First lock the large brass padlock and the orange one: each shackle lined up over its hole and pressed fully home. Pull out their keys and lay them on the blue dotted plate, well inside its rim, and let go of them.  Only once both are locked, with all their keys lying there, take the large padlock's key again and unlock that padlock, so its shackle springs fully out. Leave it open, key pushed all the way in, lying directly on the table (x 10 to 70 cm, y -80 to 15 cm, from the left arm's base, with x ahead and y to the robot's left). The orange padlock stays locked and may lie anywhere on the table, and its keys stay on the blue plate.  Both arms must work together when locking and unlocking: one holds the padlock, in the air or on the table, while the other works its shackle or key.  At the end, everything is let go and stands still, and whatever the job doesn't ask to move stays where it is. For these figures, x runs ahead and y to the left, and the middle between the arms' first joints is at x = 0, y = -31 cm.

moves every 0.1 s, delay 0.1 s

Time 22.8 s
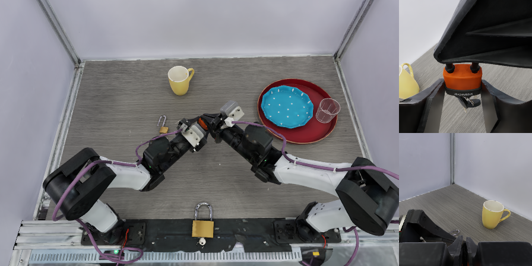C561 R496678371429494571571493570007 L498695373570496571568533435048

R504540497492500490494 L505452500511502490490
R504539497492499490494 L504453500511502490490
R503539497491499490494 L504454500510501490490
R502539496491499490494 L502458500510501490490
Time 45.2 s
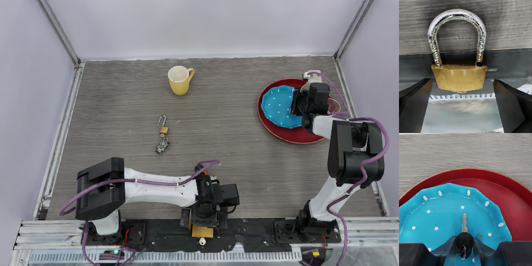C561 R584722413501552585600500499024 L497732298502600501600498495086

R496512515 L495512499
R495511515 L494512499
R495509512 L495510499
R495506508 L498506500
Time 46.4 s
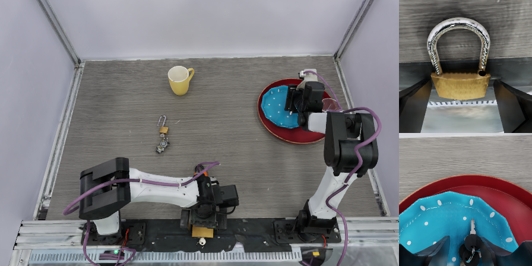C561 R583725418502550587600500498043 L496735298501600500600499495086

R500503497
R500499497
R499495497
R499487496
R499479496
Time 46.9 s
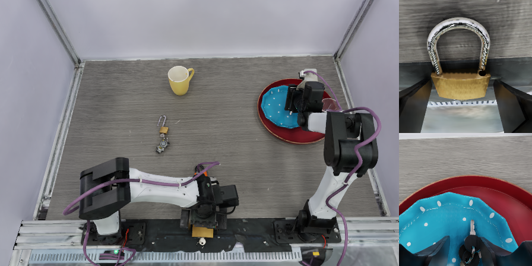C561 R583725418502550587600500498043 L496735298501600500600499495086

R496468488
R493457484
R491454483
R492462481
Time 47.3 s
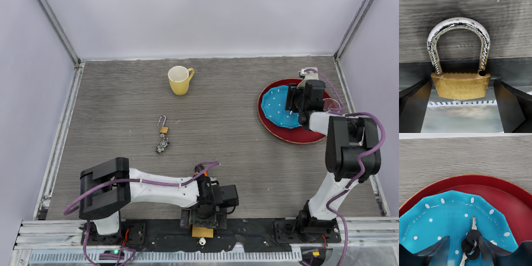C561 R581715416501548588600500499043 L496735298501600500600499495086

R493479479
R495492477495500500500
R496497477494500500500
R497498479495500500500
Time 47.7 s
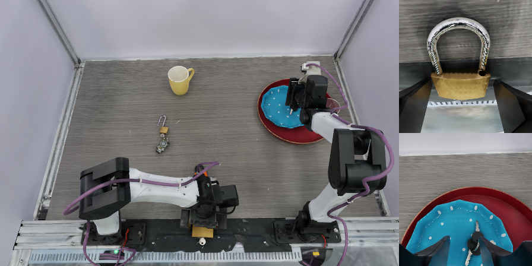C561 R579710413501548588600500499043 L496735298501600500600499495086

R497496481496500500500
R497495482497500500500
R497495482497500500500
R497495482497500500500
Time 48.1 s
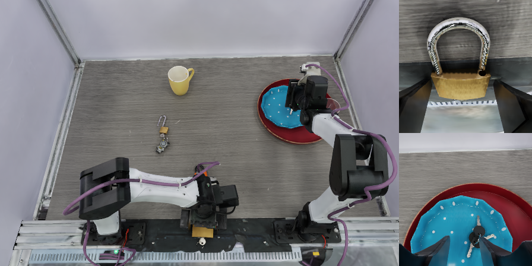C561 R578708410501548588600500499043 L496735298501600500600499495086

R498496485497500500500
R499499487497500500500
R500501488497500500500
R500502489497500500500
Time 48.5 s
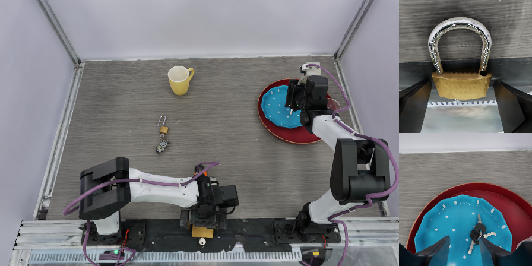C561 R578707409501549587600500499043 L496735298500600500600500495086

R500501489497500500500
R500501490
R500500491
R500500494
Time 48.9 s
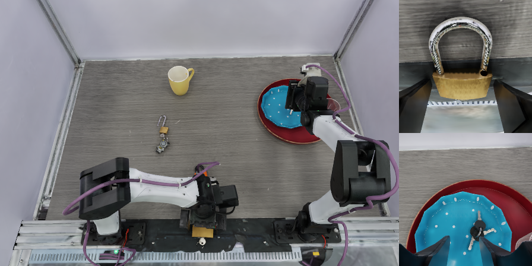C561 R578707408501550587600500499043 L496735298500600500600500495086

R500501497
R500503499
R500502500
hold
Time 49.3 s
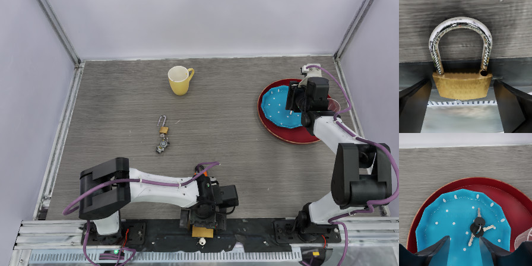C561 R578707407501551586600500499043 L496735298500600500600500495086

hold
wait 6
L501499500500500499460
L501499500500500499460
L501499500500500500460
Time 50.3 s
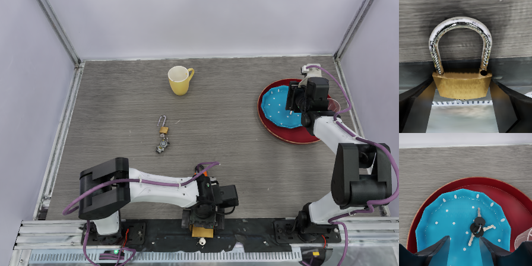C561 R578707407501551586600500499043 L495735298500600500600500495067

L502500500500500500460
L502500500500500499460
L502499500500500499460
R494498498502499500486 L502492500504501499490
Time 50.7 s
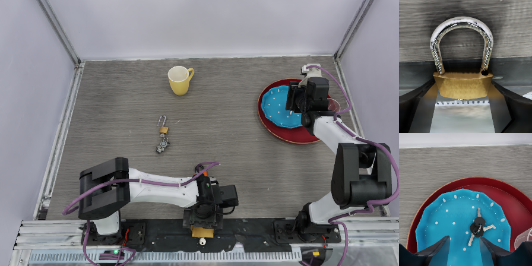C561 R578707407501551586600500499041 L495735298500600500600500495067

R487495495503497501486 L502485501508503499490
R474490490506493502490 L502471501515506497490
R465480488509491503500 L503457502521508496490
R473475493510492503500 L506461503517506496490
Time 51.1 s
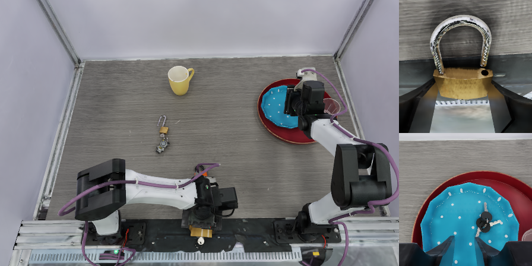C561 R570709402495551586600500505030 L494729297501599511599500488067

R470470494512492503500 L507459511520505495490
R469472493512491504500 L504462518522505496490
R474481492509492503500 L501471518520503498490
R469478490510491504500 L501470527522506496490
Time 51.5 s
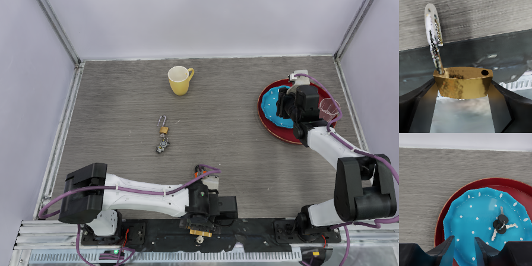C561 R562705400488545589599501513030 L494722299504597524599500483067

R468475491511491504500 L502470536524507494490
R473478492509492504500 L503475533521506495490
R471476492510491504500 L501477541522507495490
R472476492510492504500 L498481548524507496490
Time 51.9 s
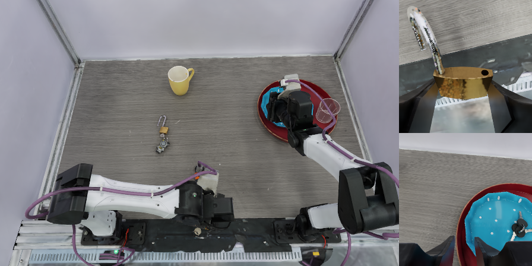C561 R554701397480539590598502521030 L494716304510592537597499476067

R473480491509492504500 L497485547523506497490
R469478490510491504500 L498483552525507496490
R470476490511491505500 L501481553526508495490
R474478492510493504500 L504482549524508494490
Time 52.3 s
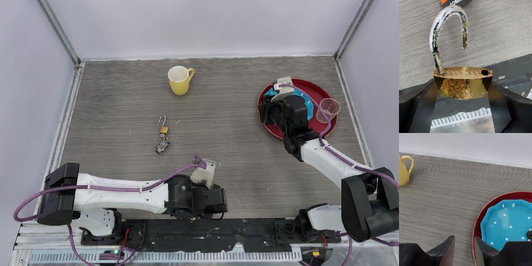C561 R545698393471533590596503529030 L490715315514586549595503469067

R471476490510492505500 L504479553526508494490
R470475491510492505500 L506477555528508493490
R475477491510493504500 L508477550526507493490
R473477490510493504500 L508474553528507492490
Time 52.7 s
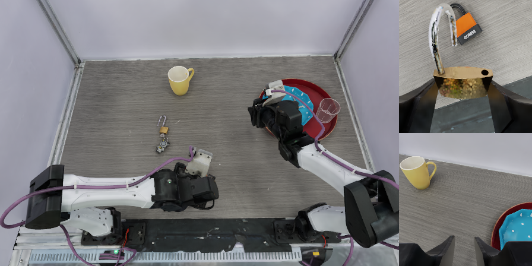C561 R535695389461526588592504539030 L486714327520577560592506462067

R473476490510493504500 L510471556529507492490
R475477491510494504500 L510471552527506491490
R474476491510493504500 L510467555528506491490
R473476490511493505500 L511464556530507490490
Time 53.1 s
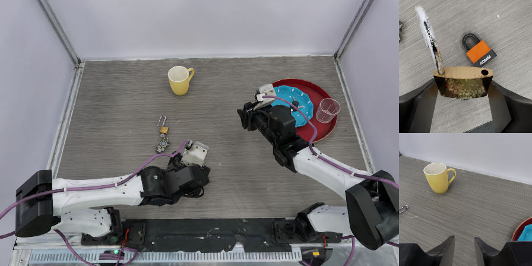C561 R526692386454520586588503547030 L484713338526567570588512455067

R477477491510494504500 L512464551527506489490
R474477490510493504500 L512462553528506488490
R473477490510493504500 L516458553529509487490
R476480492509494503500 L518458548527509486490
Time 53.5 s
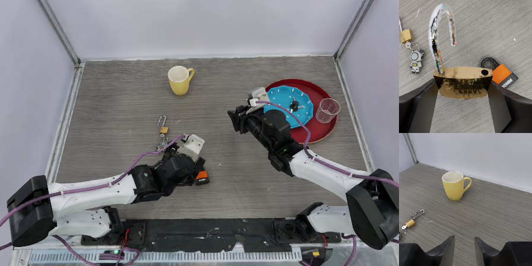C561 R518687382446513583584503554030 L481712350531554578586520452067

R473480491510493503500 L517454550528510485490
R472482492510493503500 L519449552530511484490
R475484493509493502500 L519450548528510484490
R473482493510493502500 L517451549529510485490
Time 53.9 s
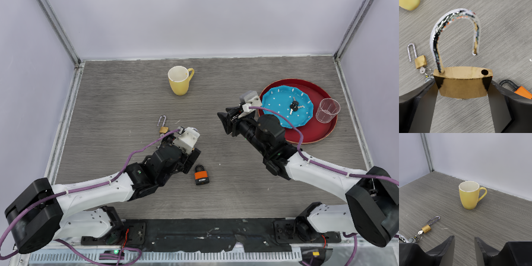C561 R508684377438505578578503562030 L479710364539540583583525450067

R475480494510493502500 L518451546529512486490
R474479494510493502500 L517450545530512485490
R481480497509495502500 L517450534526509486490
R483478499509496503500 L518447529526509486490
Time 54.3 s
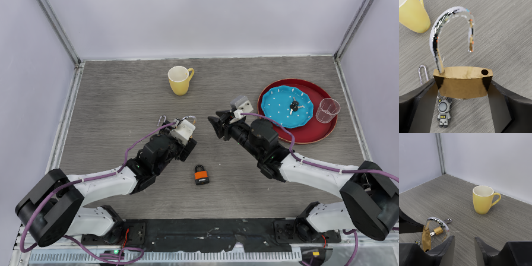C561 R502684374433503574575501567030 L478710373544531584580529448067

R484476500509496503500 L518446525525509486490
R483476500509496503500 L515448527525508486490
R484476500508497503500 L511453525523506487490
R486475501508497503500 L511453521522505488490
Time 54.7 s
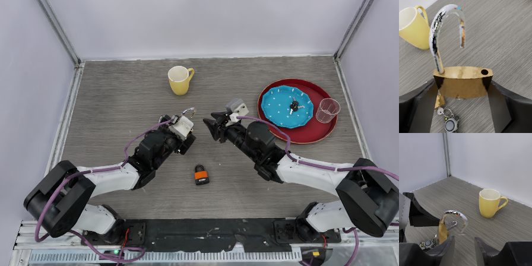C561 R499683372431500572572499569030 L479708378550523584578531445067

R487474502508497503500 L511452518521505488490
R488475503508498503500 L511452518521505488490
R487477503507498503500 L509453519521504488490
R487478502507497503500 L509454519520504489490
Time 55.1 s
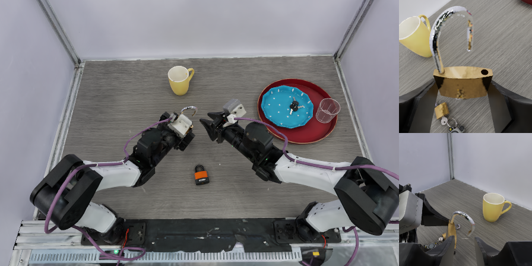C561 R496682371429498570571498571030 L479707382553518583577532445067

R490478503507498503500 L509453515519504489490
R493478504507499503500 L510451512519503489490
R494478504506499503500 L511451511519503489490
R494480504506499502500 L511452511518502490490
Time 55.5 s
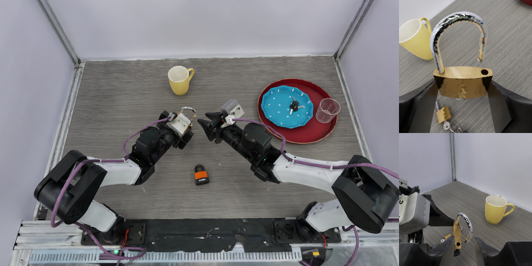C561 R495681371429497570570498571030 L479707382554516583576532444067

R494481504505499502500 L510455510517502490490
R494481504505499502500 L509456510516502490490
R495483503505499502500 L509457510516501490490
R497490501503499501500 L508458509515501491490
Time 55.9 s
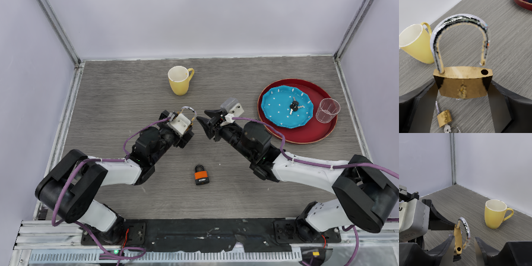C561 R494676372429492570570497571030 L480705383555512582576533444067

R498497500 L506460509514500491490
L505464507512500492490
L503472504510500493490
L502481502507500495490
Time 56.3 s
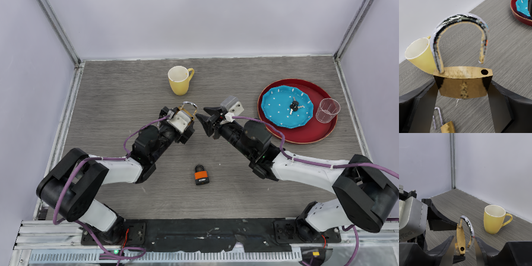C561 R494676373429491570570496571030 L481698385556503583578533446067

R500502499 L501488501504500497490
R500502499 L500494500
R500502500
R500502500
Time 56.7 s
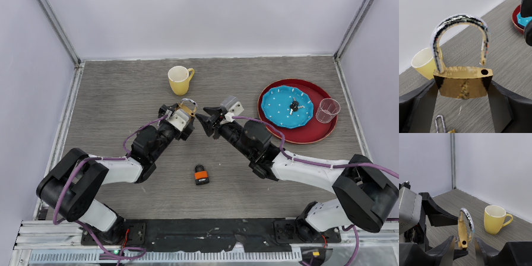C561 R494676373429491570570496571030 L482695385556499583578534448067

R500502500
R501502500
R501502500
R501502500
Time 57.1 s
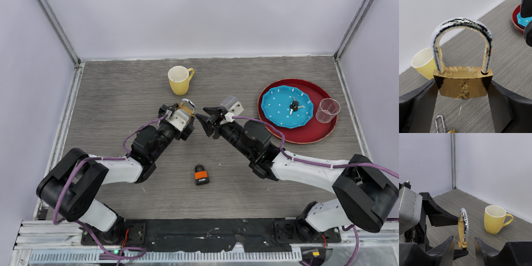C561 R494676372429491570570496571030 L482695385556499583578534448067

hold
R501502500
hold
hold
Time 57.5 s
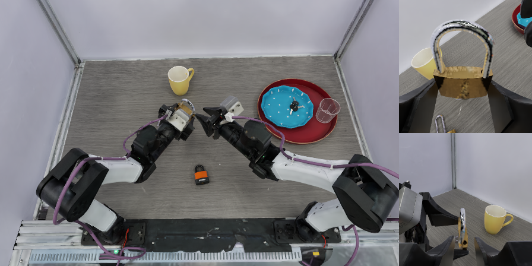C561 R494676372429492569570496571030 L482695385556499583578534448067

hold
hold
hold
hold
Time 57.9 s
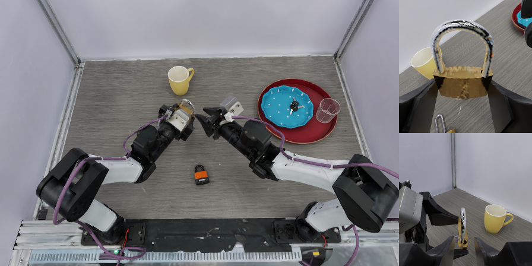C561 R494676372429492570570496571030 L482696385556499583578534447067

hold
hold
L500498500
L500498500
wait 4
L507499495500502500490
R501501500 L514499491501504500490
L524499484500508500490
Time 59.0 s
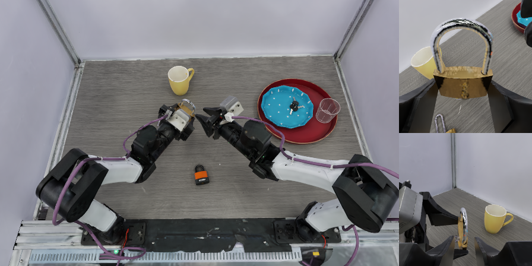C561 R494676372429492570570496571030 L482696385556499583578534447067

R501501501 L529500480500509500490
L526500481500509500490
L522500484500507500490
L517500487500506500490
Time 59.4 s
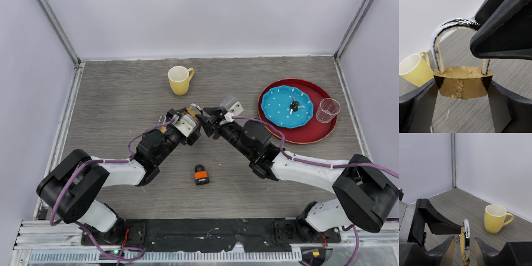C561 R494676372428492569570496572030 L491696379565499576572534439067

L514500489500504500490
L513500490500504500490
L510500492500503500490
L509500492
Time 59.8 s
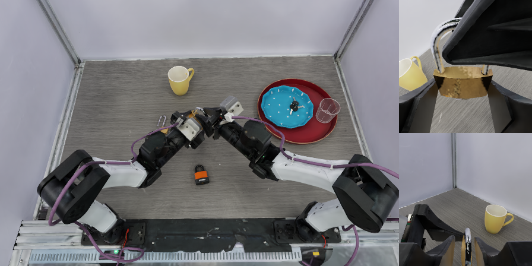C561 R494676372428492569570496572030 L493696377567499574570534437067

L508500493500502500490
L509500492500503500490
L507501494
L506500495
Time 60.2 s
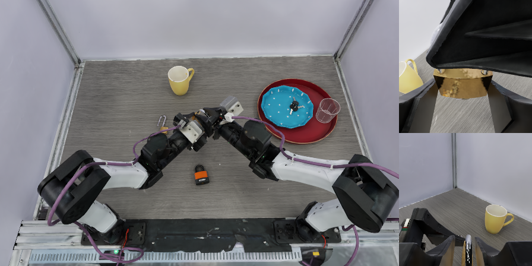C561 R494676372428492569569496572030 L496695375569499572568534435067

L505500495
L504501496
L503500498
hold
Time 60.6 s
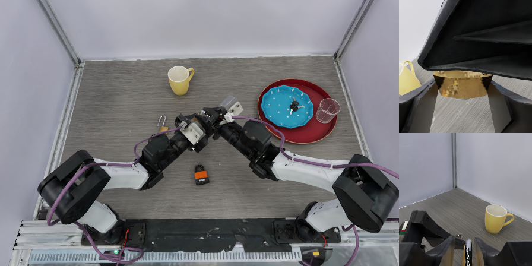C561 R494676372428492569569496572030 L497695374570499572568534434067

hold
hold
hold
hold
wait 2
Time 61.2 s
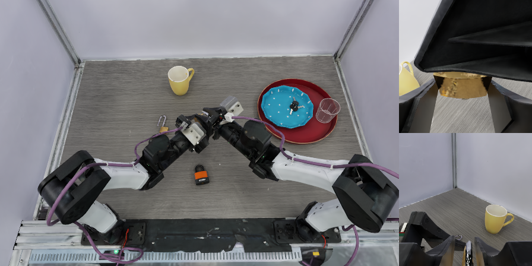C561 R494676372428492569569496572030 L497695373570499571567534434067

hold
hold
hold
hold
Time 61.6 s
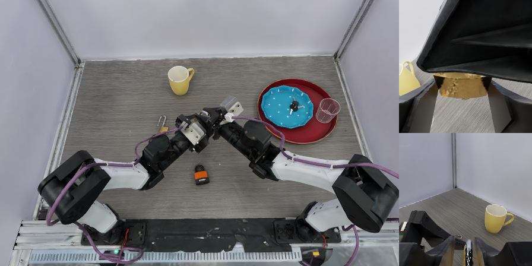C561 R494676372428492569570496572030 L497695374570499572568534435067

hold
R500501500500501500470
R500501500500501500470
R500501500500501500482
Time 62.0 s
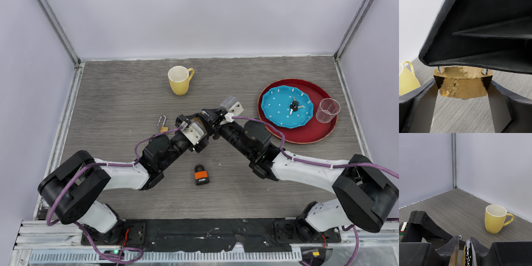C561 R494676373429492570570496571007 L497695374570499572568534435067

R498501498500499500493
R498501498500499500493
R499501499500499499493
R499507499498500498493 L501495499501501499490
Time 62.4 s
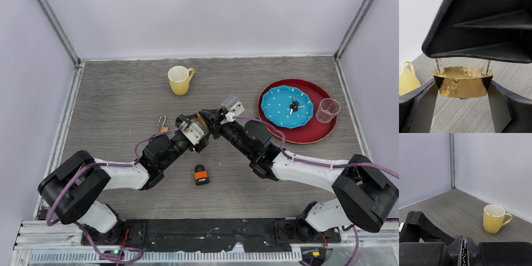C561 R494676373429491570570496571007 L497695374570499572568534435067

R500514499497500497493 L503489499502502497490
R501520498496500495493 L504483499504502496490
R501526498495500494493 L505477499505502495490
R501529498494500493493 L506473499506502494490
R501532498493500492493 L506469499507502493490
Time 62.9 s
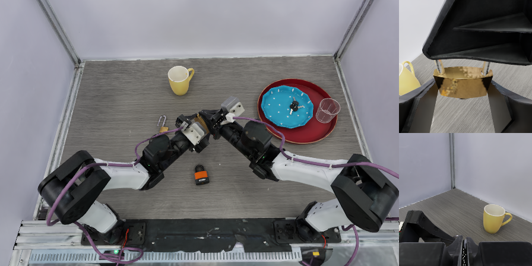C561 R494677373429491570571497571007 L497696374570500572568534434067

R501534498492500491493 L506465500508502492490
R501533498492500491493 L506464500508502492490
R502536497492500491493 L506461499509502491490
R502539497491500490493 L507458499510502490490
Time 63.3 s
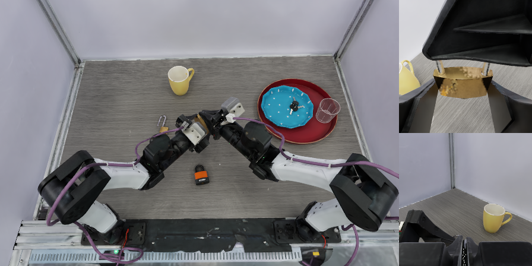C561 R495677373430491570571497570007 L497696374570501572567534434067

R502541497491500489493 L507454499511503489490
R502543497490500488493 L507450499512503488490
R502543497490500488493 L507450499512503488490
R502543497490499488493 L507450499512503488490
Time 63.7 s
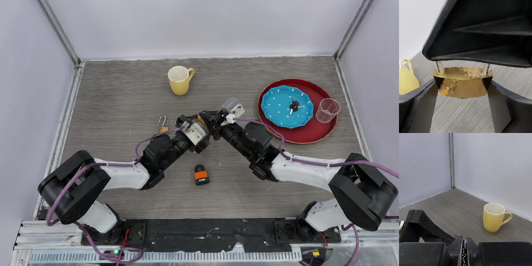C561 R495678373430491570571497570007 L497697374570502572567534434067

R502542497490499488493 L507450499512503488490
R502542497490499488493 L507449499512503488490
R502542496490500488493 L507449499512503488490
R501542496490499488493 L507449499512503488490
R502543497490500488493 L507450499512503488490
R502545496489499487493 L507454498512503488490
R502549496488499486493 L505461498510502490490
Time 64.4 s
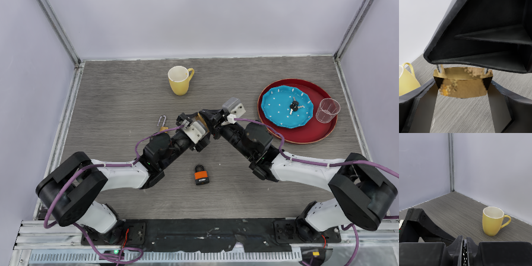C561 R495675373430487571572495570007 L498692374570498571567534434067

R501551495486499487493 L503470499509501491490
R501553495485499486493 L502472498508501492490
R501554495485499486493 L502472498508501492490
R501554495485499486493 L502473498508501492490
